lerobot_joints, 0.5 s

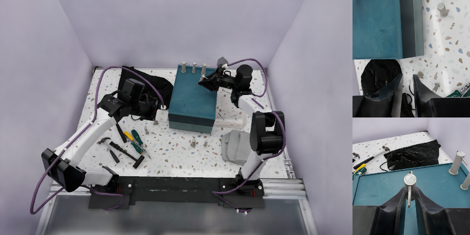R joints 4 103 68 36 -69 2, 436 -112 255, 30 96 1, 96 -30 -1, 13. L joints -32 75 75 -50 30 68, 260 76 245, 20 -72 -66, -88 17 -45, 13. Camera -184 -15 979, 50 2 -87, 2 -100 -1
{"right_j1.pos": 4.3, "right_j2.pos": 103.1, "right_j3.pos": 68.0, "right_j4.pos": 35.9, "right_j5.pos": -68.6, "right_j6.pos": 1.6, "right_grip.pos": 16, "left_j1.pos": -32.2, "left_j2.pos": 75.2, "left_j3.pos": 75.1, "left_j4.pos": -49.7, "left_j5.pos": 30.1, "left_j6.pos": 68.1, "left_grip.pos": 15}

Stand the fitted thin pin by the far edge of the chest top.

{"right_j1.pos": -2.5, "right_j2.pos": 115.7, "right_j3.pos": 90.8, "right_j4.pos": -1.6, "right_j5.pos": -78.2, "right_j6.pos": -20.7, "right_grip.pos": 0, "left_j1.pos": -29.9, "left_j2.pos": 74.6, "left_j3.pos": 72.5, "left_j4.pos": -54.6, "left_j5.pos": 33.7, "left_j6.pos": 59.7, "left_grip.pos": 15}
